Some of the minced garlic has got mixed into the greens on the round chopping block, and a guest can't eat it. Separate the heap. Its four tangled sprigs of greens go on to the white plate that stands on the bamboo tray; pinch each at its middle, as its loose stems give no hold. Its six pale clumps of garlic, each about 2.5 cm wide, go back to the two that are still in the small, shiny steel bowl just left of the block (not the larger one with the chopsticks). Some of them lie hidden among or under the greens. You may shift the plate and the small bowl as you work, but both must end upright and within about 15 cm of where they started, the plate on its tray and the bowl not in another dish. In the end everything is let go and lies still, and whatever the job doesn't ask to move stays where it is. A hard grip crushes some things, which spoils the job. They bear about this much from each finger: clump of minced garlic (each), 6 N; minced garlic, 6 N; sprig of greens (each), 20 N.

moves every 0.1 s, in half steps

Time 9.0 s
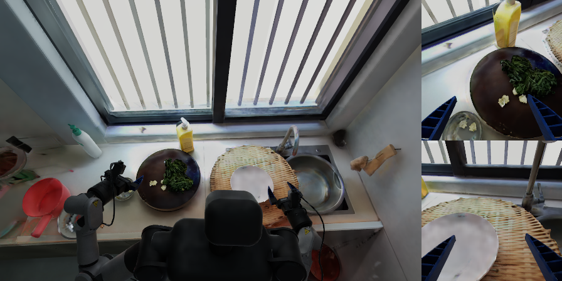C557 R589772360477528593597501523102e574756236 L408743364533558574590503457102e394737261

R518500488 L519512512495514507460
R535500476 L537526527490528517460
R546504471e542466469 L560538541485542526460e451422557
R541504473e546462467 L571548549482550532478e448396580
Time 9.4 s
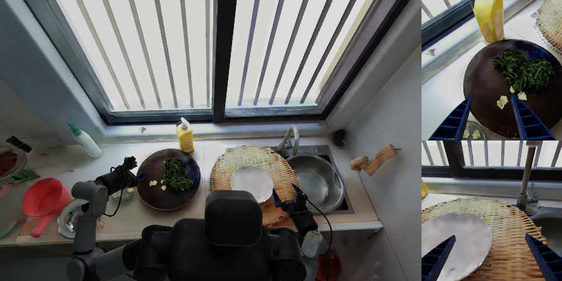C557 R594771357477526594597502523102e577754233 L415748370539566564580510441057e390730267

R524510481 L573554549480554534490
R509506491 L573554551480554534500
L570552553480554534500
Re524480487 L566552552480554534500e535460651
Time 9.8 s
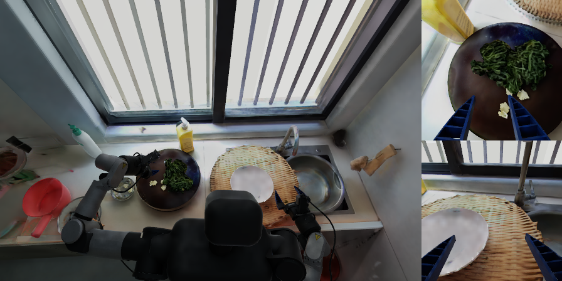C557 R597772355478527594597501523102e580750231 L431761380540585534544515412047e387712295

Re528476485 L568556552480556536500e562502660
R498504498 L576560557481560538500e589520664
L580562556482560536500e609514654
L573560551482556532500
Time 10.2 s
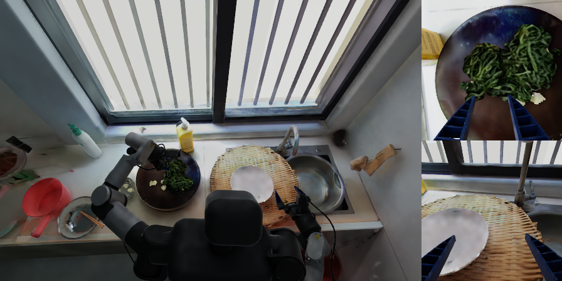C557 R597772354477528593597501523102e583748229 L444774390525596507501507400047e403714323

Re519482490 L552550538485542526500
Re522480488 L539538529489530521500
R498504498 L516518516495514511500
L505504505498504504500
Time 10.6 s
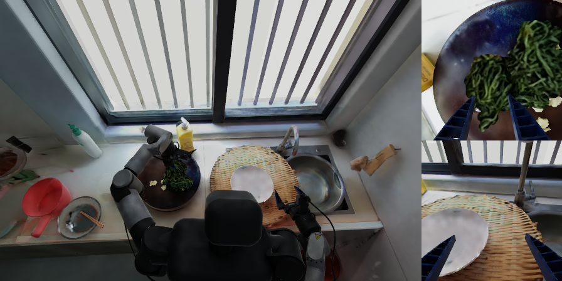C557 R597772355477528593597501523102e585746228 L451781395514599498483500401047e418711336

hold
hold
hold
hold
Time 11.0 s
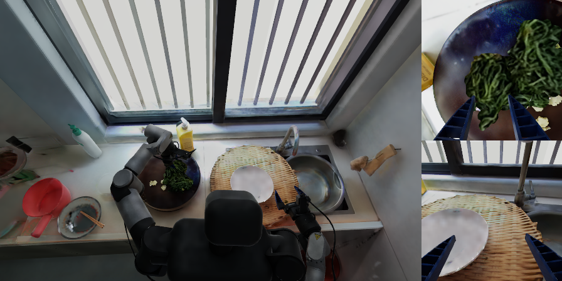C557 R597772355477528593597501523102e585746228 L451781395514599497483500401047e418711336

hold
hold
L502518500
L502536500
L502546498
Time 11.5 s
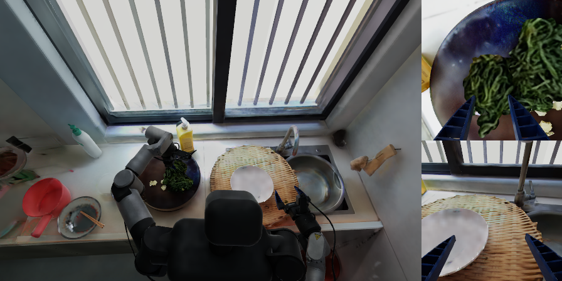C557 R597772355477528593597501523102e586746228 L451785395514599497483500402047e419712336

L502542498e502500500
L504536498500502500494e502492502
L498528500502502502494
L498516502502500502489
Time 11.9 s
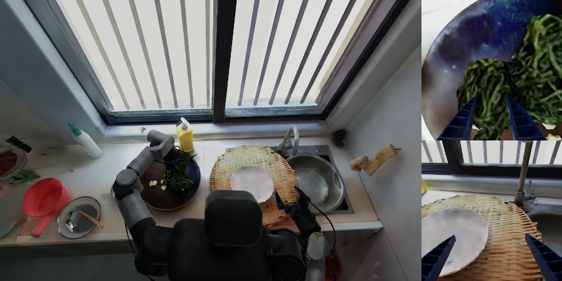C557 R597772355477528593597501523102e586746228 L452791395514599498482500402040e419713336

L498506500500500500489
L500502500500500500489
L502500500500500500489
L502500500500500500489
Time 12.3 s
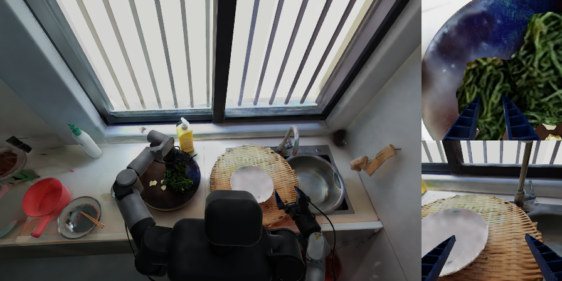C557 R597772355477528593597501523102e586746228 L451792395514599498482500402031e419713336

L502500500500500500489
L502500500500500500489
L502500500500500500494
L500500500500500500494
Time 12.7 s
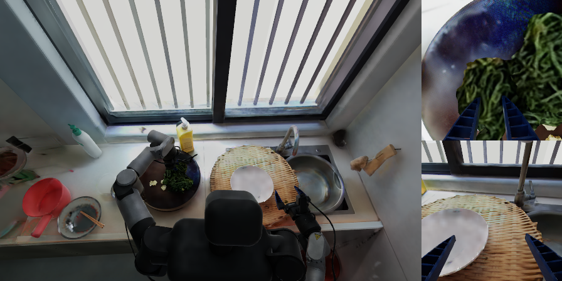C557 R597772355477528593597501523102e586746228 L452792395514599497482500402030e419712336

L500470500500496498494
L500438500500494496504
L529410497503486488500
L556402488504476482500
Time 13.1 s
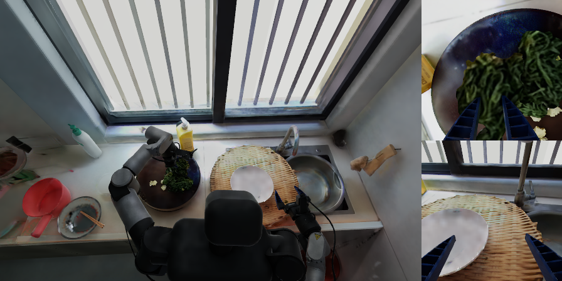C557 R597772355477528593597501523102e586746228 L456779394519598499491501400030e416708335

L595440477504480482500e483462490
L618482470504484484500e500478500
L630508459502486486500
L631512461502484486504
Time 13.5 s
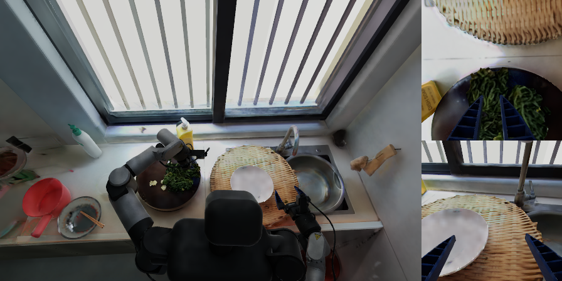C557 R597772355477528593597501523102e586746228 L480775388531595505507503400023e416705335

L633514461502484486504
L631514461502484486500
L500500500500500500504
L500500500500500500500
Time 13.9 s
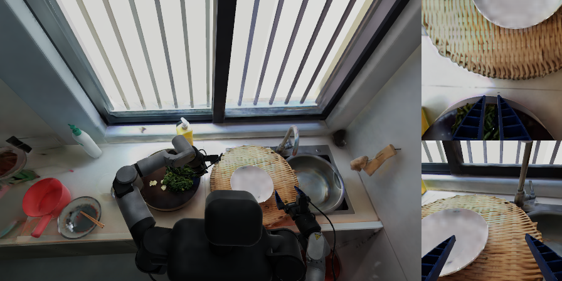C557 R597772355477528593597501523102e586746228 L494777384535593508514503401015e420707338

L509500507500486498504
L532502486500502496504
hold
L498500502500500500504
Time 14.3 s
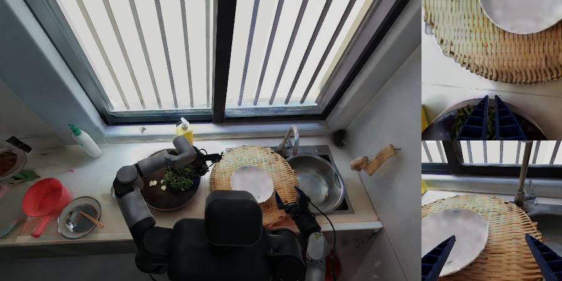C557 R597772355477528593597501523102e586746228 L497777383536593509516503401008e421707338

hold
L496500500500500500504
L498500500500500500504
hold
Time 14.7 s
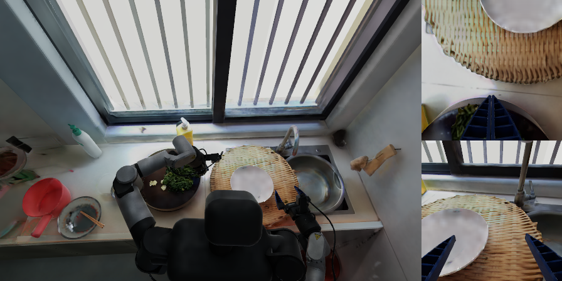C557 R597772355477528593597501523102e586746228 L497777384536593509517503401001e420707338

L500500500500500500504
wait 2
L479506506500500500540
L456512511498500498540
L423520521498500496535
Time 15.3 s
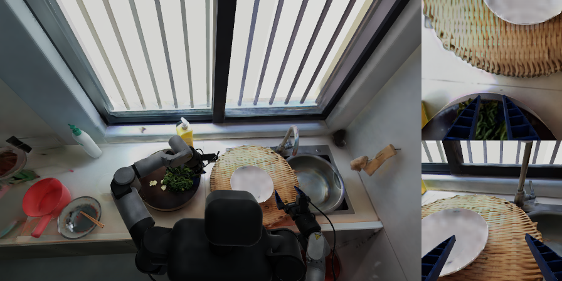C557 R597772355477528593597501523102e586746228 L491779385537593508515503401037e417708336

L404522527498500496515
L394524528496498496505
L398524526
L419520521498498498500
